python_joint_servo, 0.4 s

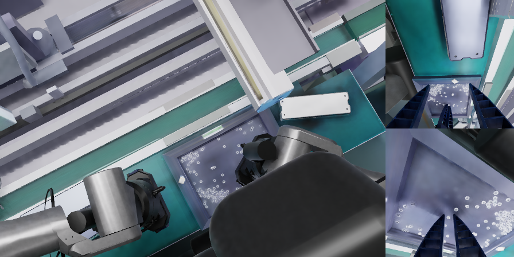R joints 7 -25 39 -129 -6 90 102, 186 -115 17, 14 8 -99, -50 86 0, 14. L joints -72 61 -97 -134 -125 -55 83, 201 101 95, 0 -21 -98, 100 0 0, 68. Camera 146 45 1145, 14 -8 -99, -47 -88 0
right.servo_j([0.115, -0.428, 0.676, -2.243, -0.107, 1.564, 1.781])
right.gripper.move(0.014)
left.servo_j([-1.259, 1.063, -1.696, -2.337, -2.180, -0.960, 1.441])
left.gripper.move(0.068)

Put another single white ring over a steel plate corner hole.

right.servo_j([0.119, -0.422, 0.672, -2.228, -0.106, 1.553, 1.792])
right.gripper.move(0.002)
